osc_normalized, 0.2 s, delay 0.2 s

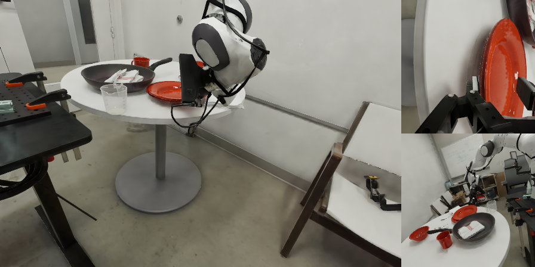R 528 -293 74, 16 80 -58, 36 50 79, 50. Camera 15 -763 336, 69 50 -52, 64 -76 11

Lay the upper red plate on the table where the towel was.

[0.000, 0.000, 0.002, 0.000, 0.000, 0.000, -0.14]
